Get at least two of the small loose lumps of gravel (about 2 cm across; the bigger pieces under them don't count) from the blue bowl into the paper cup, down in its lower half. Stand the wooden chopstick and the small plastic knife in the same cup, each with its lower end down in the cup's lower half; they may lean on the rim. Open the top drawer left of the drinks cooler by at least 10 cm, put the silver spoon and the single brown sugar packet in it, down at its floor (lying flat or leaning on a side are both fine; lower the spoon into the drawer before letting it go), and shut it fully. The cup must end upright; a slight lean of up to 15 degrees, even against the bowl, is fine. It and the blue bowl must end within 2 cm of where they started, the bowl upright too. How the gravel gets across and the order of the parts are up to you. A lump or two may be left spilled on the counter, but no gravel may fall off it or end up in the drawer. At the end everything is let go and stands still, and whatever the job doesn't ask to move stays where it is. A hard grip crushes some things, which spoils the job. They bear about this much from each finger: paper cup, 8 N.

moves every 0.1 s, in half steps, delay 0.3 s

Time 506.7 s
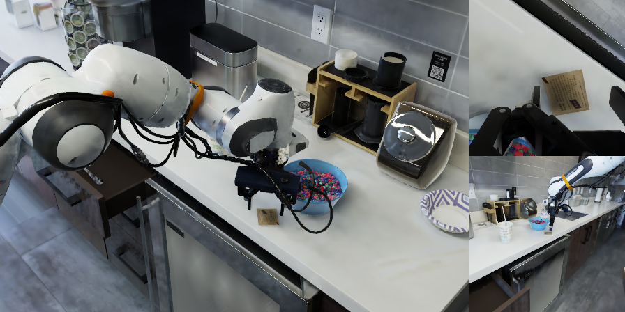C536 R518714488499600504402498522073e432600418

R508502502
R504504502
hold
hold
hold
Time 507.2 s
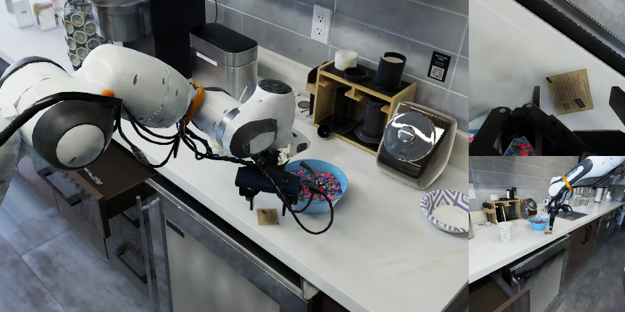C536 R519714488500600505403499524073e432600418

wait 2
R502514500
R502528502
R502538502
R504546504
R504544504
R506538506
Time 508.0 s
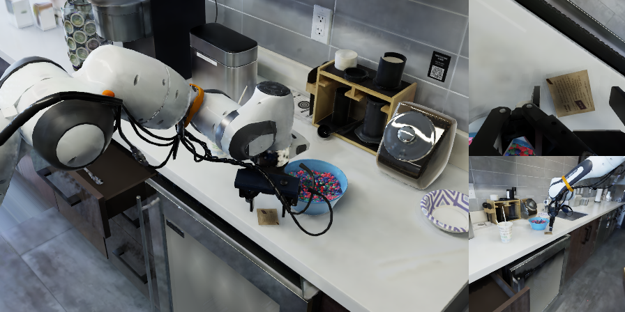C536 R519715488501600505403500524073e432600418

R506530504
R506524504
R506520504
R506518504
R506516504
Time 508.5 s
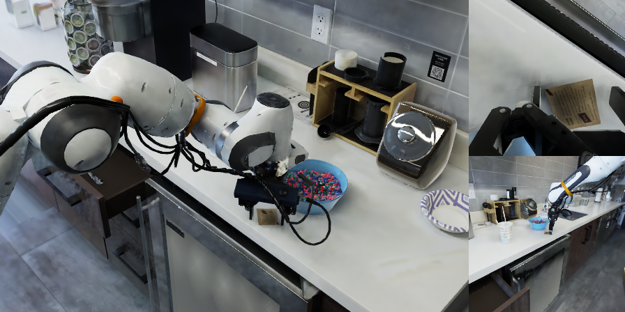C536 R519722488501600505403499524073e434603419

R506514504
R506512504
R506510504
R504510504
R504510504
